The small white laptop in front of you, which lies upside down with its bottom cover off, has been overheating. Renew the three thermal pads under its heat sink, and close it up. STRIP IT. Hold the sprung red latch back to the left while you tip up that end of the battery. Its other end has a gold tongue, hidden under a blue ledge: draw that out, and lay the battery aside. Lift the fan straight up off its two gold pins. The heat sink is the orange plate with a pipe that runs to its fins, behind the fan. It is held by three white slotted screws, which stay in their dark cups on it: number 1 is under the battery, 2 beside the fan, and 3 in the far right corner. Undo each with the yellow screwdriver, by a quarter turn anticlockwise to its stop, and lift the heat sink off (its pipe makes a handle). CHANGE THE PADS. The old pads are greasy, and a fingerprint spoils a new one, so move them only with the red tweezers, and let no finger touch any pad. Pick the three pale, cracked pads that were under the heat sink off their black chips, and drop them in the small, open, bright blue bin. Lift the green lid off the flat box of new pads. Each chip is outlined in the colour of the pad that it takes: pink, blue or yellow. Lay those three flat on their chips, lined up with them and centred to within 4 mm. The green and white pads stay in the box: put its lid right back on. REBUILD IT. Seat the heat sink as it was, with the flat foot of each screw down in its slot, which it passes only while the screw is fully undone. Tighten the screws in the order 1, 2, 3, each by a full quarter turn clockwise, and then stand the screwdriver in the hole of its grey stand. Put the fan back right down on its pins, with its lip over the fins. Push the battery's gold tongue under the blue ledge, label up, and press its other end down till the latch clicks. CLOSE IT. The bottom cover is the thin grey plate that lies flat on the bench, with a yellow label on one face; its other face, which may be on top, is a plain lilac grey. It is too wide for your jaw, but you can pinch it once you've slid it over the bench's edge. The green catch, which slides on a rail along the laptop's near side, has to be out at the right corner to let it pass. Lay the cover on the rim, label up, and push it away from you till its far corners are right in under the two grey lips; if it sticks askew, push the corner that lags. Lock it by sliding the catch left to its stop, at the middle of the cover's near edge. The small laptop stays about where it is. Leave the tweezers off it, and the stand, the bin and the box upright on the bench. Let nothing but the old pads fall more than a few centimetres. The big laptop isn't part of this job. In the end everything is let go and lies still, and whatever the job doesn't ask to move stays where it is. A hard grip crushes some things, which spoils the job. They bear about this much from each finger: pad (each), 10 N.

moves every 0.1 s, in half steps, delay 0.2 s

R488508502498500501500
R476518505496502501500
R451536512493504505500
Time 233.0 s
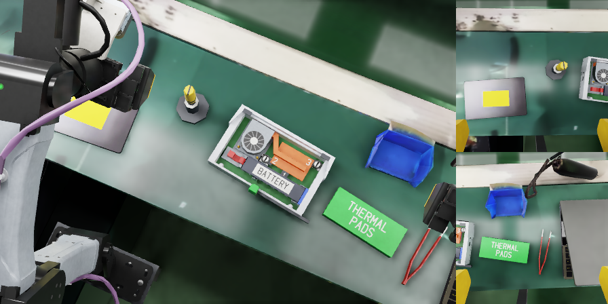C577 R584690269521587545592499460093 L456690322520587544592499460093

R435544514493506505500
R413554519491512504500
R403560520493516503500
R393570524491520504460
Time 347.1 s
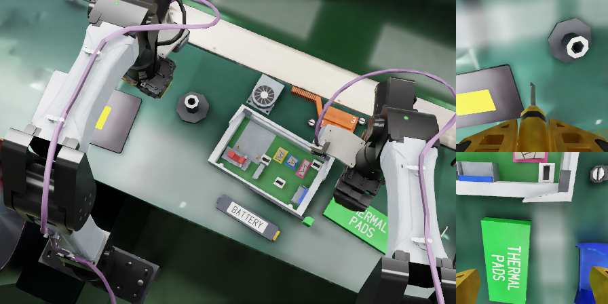C577 R556746287492600494549509587078 L464734330501600499585499448019

R538498449513508484500
R536512460511506485500
R530524478511504485500
R528530494513502484500
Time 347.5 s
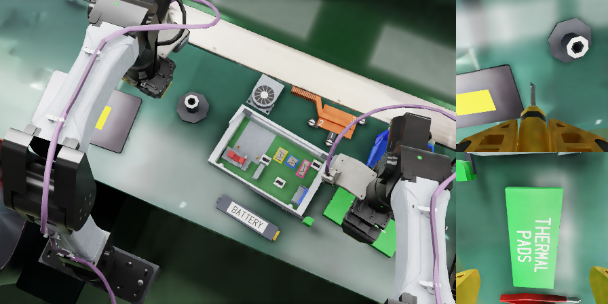C577 R559747277494600494553508584078 L464734330501600499585499448019

R526524505514500486500
R525518514516500485500
R524510518516500485500
R523508515512502487500
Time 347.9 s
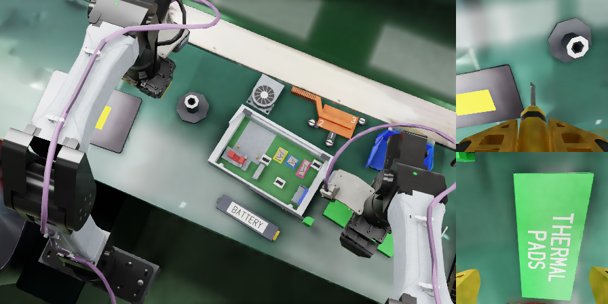C577 R560754272494600494554508584078 L464734330501600499585499448019

R522500513510502487500
R520496512508502488500
R520494507508502488500
R519494504506502489500
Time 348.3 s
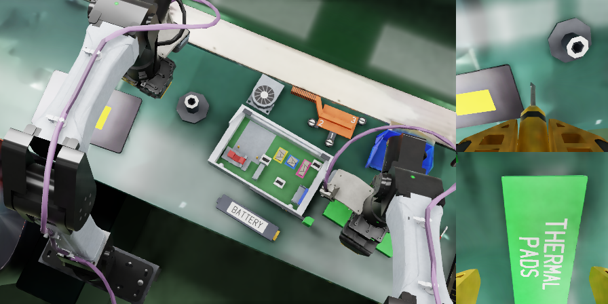C577 R560756274495600497554505584078 L464734330501600499585499448019

R519494504505502490500
R519492504506502489500
R517492504505502492500
R512492504506502493500
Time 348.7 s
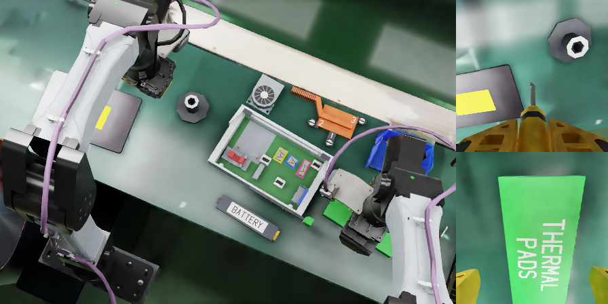C577 R561756274497600497554504584078 L464734330501600499585499448019

R506490504505500496500
R503490503
R500496500
R498500501
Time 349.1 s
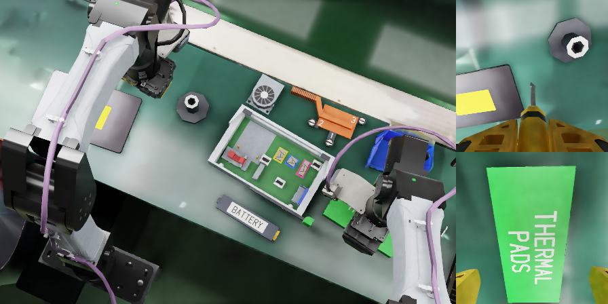C577 R563755274500600500554500584078 L464734330501600499585499448019

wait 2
R499512498
R499524496
R500532496498502501500
R501536497
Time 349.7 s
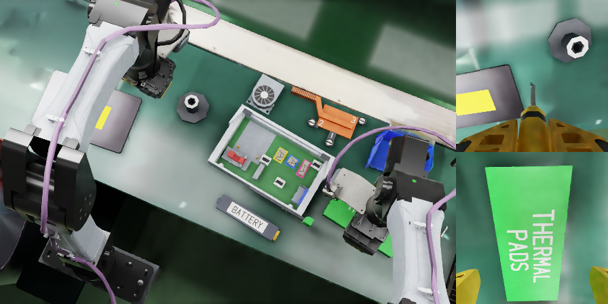C577 R562756274500600500554500584078 L464734330501600499585499448019

R503532501
R503532501
R503530501
R502530499
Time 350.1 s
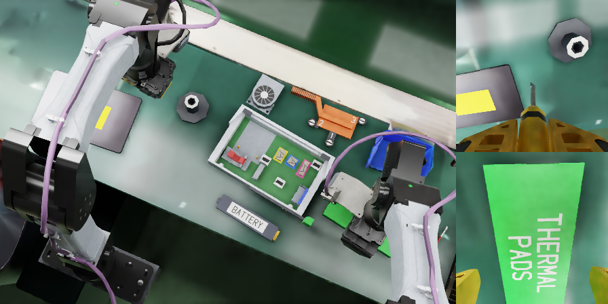C577 R562759274500600501555499584078 L464734330501600499585499448019

R499532498
R499532496494502502500
R499530496494502502500
R499530498494500502500
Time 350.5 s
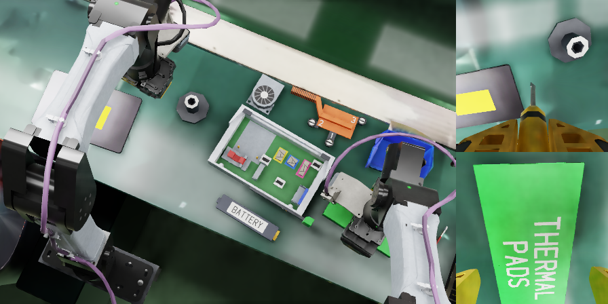C577 R563761274501600502555498584078 L464734330501600499585499448019

R499526498494500502500
R499522496494500502500
R498520494493502503500
R498518494493502503500
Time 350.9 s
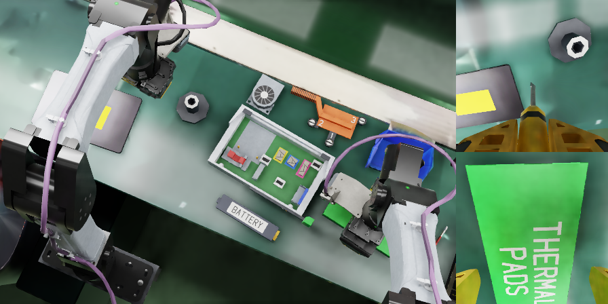C577 R563763274501600503555497584078 L464734330501600499585499448019

R498518494493500503500
R500518494493500503500
R500514496
R499508498
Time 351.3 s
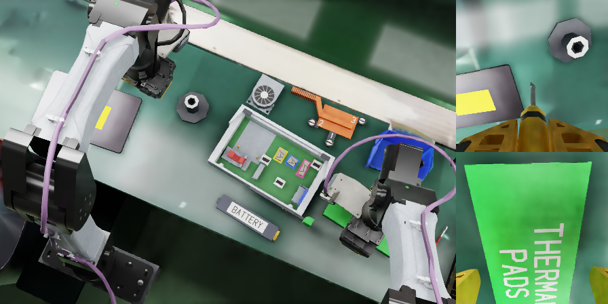C577 R563764274500600500555500584078 L464734330501600499585499448019

hold
hold
hold
hold
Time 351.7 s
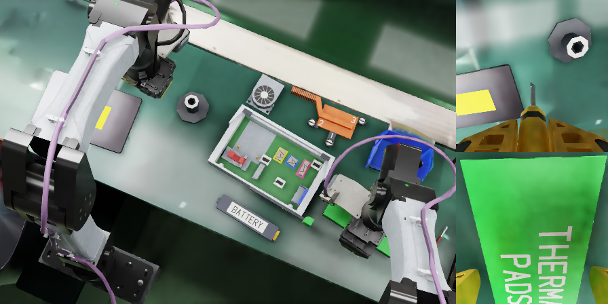C577 R563765273500600499555501583078 L464734330501600499585499448019

R500500500500500500477
R501500502500500500477
R501498502500500500488
R500498500500500500494
R500498500500500500494
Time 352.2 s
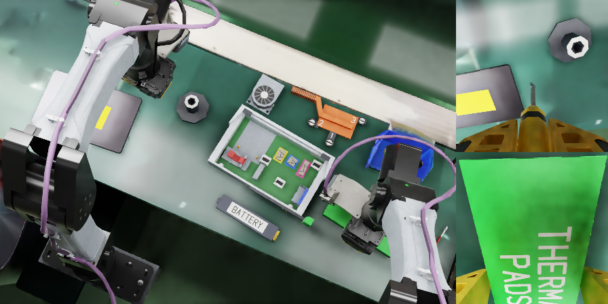C577 R563765273500600499555501583062 L464734330501600499585499448019

R500498500500500500494
R500498500500500500504
hold
R500490500
R500482500
R500476500
R500470500
R501470502
R501472502
R500476500
R500478500
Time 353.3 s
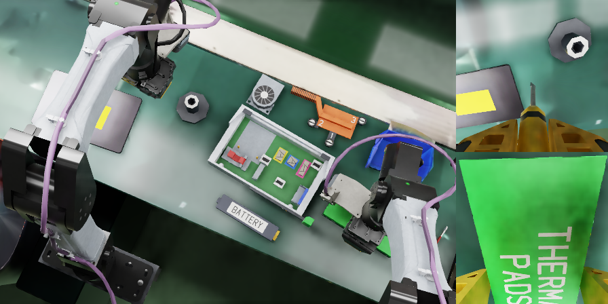C577 R563764274500600499555501583062 L464734330501600499585499448019

R500478500
R501480502
R501482502
R501488502
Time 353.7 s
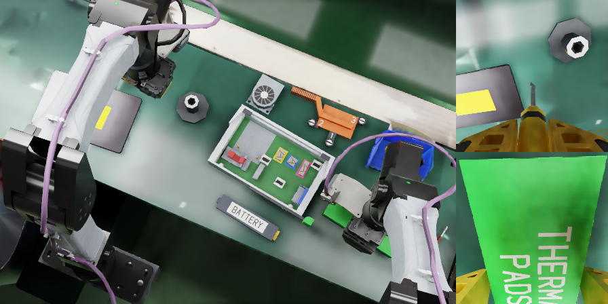C577 R563763273499600498555502583062 L464734330501600499585499448019

R500496500
hold
hold
hold
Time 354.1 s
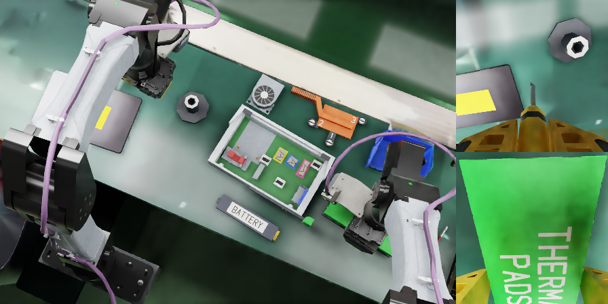C577 R563761273500600499555501583062 L464734330501600499585499448019

R497488497
R495474493500498500500
R481468469500490500500
R466470446500484500500
R456484425498478501500
R447506407492476501500
R450520410488476502500
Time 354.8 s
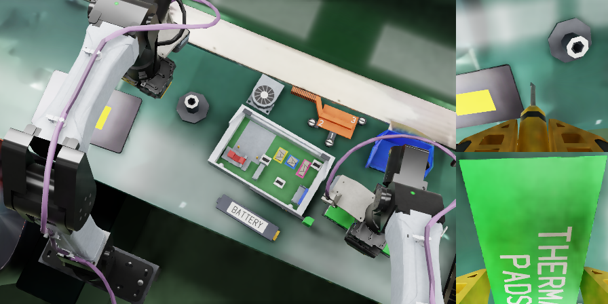C577 R561754270501600504552496585062 L464734330501600499585499448019

R456524420488478502500
R468534439490484502500
R475544452492486501500
R483552466492492501500
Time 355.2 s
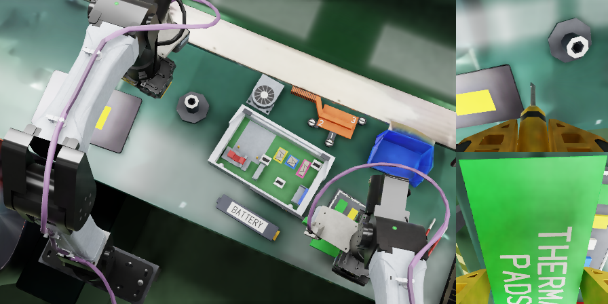C577 R554755259500600502543498590062 L464734330501600499585499448019

R489552483496494501500
R496546500
R498544505
R497544503
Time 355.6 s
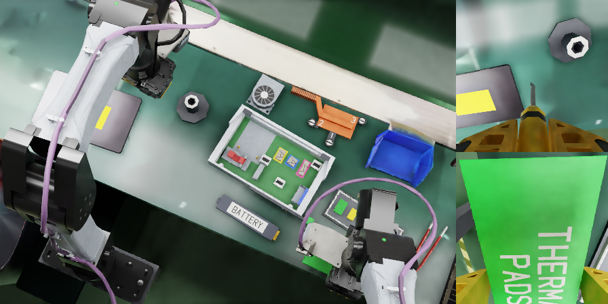C577 R552760254500600499541501591062 L464734330501600499585499448019

R496544500
R497536497
R497530497
R496526495
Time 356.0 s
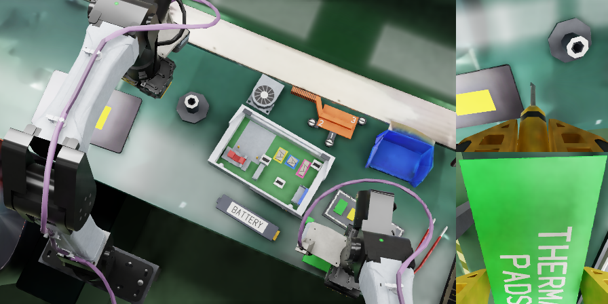C577 R552763255500600500541500591062 L464734330501600499585499448019

R495524493
R495524493
R495526491496496501500
R495520493
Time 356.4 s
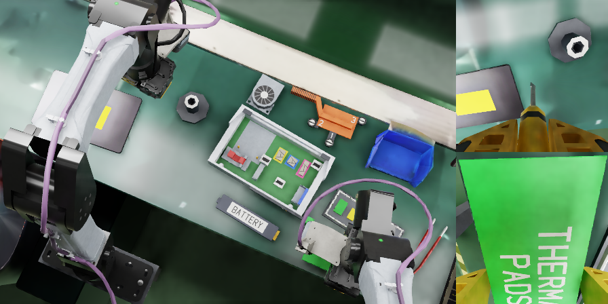C577 R552763255500600501541499591062 L464734330501600499585499448019

R497512497
R499504503
hold
hold
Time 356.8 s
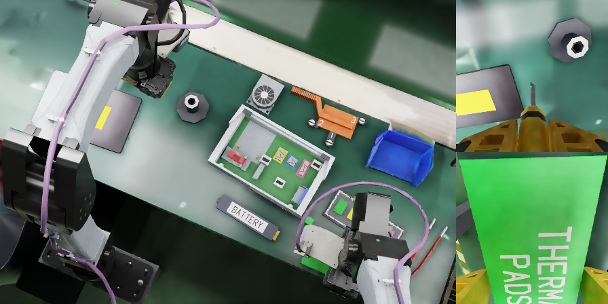C577 R552766254500600500540500592062 L464734330501600499585499448019

hold
hold
hold
R497500499498500501514
R497500499498500501510
